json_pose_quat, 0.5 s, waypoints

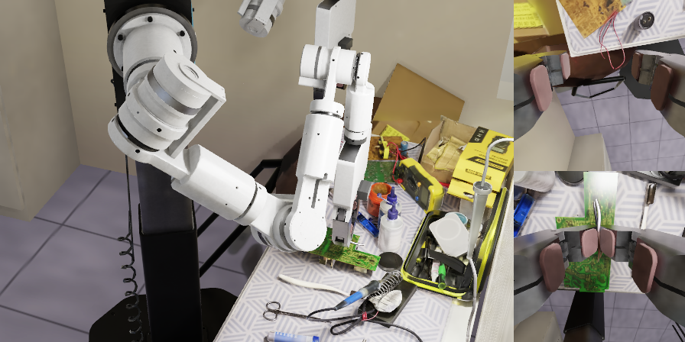R 388 -273 79, -2 2 -100, -48 -88 0, 15. L 463 233 155, 0 0 -100, -64 -77 0, 101. Base. Camera 3 -1626 1310, 11 80 -60, 99 -14 0
{"right": {"position": [0.388, -0.273, 0.079], "rotation": [0.005, -0.969, 0.246, 0.012], "gripper": 0.015}, "left": {"position": [0.463, 0.233, 0.155], "rotation": [0.001, 0.940, -0.342, 0.001], "gripper": 0.101}, "base": [0.000, 0.000, 0.000]}

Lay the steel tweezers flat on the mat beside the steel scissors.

{"right": {"position": [0.331, -0.374, 0.064], "rotation": [0.001, -0.968, 0.249, 0.018]}}
